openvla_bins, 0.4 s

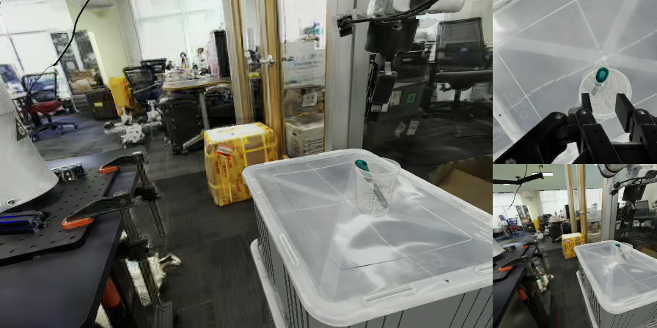R 248 -98 517, 0 89 46, 29 -44 85, 32. Camera 371, -10 -91 -40

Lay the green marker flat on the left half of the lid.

136 145 142 128 140 138 89
